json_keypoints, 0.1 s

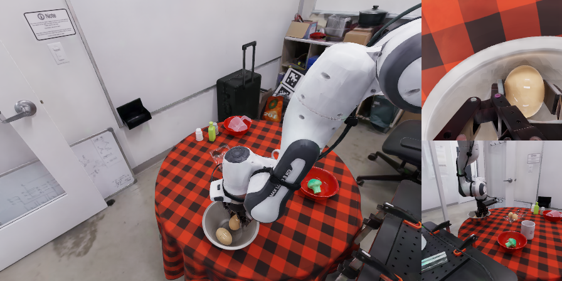R 553 180 27, 0 -1 -100, -100 1 0, 47. Camera 282 508 760, 59 -51 -63, -69 -72 -7
{"arm": {"points": [552.9, 180.5, 147.1, 586.2, 179.5, 27.0, 519.3, 180.3, 27.1]}}

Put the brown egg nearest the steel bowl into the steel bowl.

{"arm": {"points": [552.1, 180.0, 148.2, 590.3, 179.6, 28.0, 512.5, 180.4, 28.4]}}
